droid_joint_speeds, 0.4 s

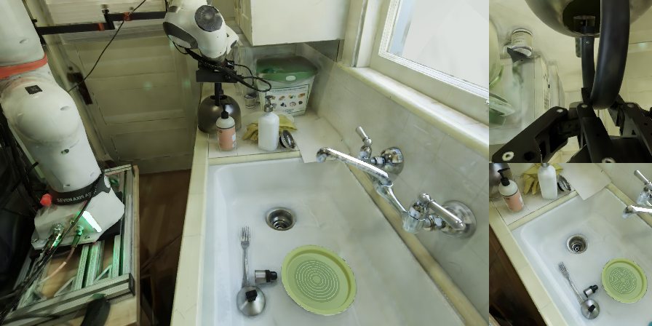R joints 26 -1 7 -135 87 148 -111, 473 379 231, 21 75 -63, -95 32 7, 22. Camera 245 -604 509, 25 77 -58, 94 -34 -5

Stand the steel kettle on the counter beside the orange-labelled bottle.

[0.00, 0.05, 0.00, 0.01, 0.05, -0.01, -0.06, 1.00]
